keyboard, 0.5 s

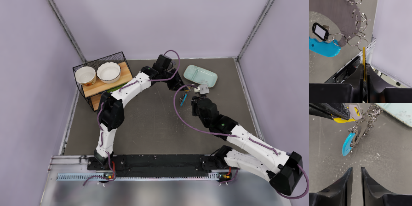R 181 771 428, -17 42 89, 98 -2 19, 14. L 141 750 509, 80 58 12, 58 -81 8, 4. Camera 960, -3 87 49, 100 3 0

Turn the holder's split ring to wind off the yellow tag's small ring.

L> a25 r17 w24 q2 x4
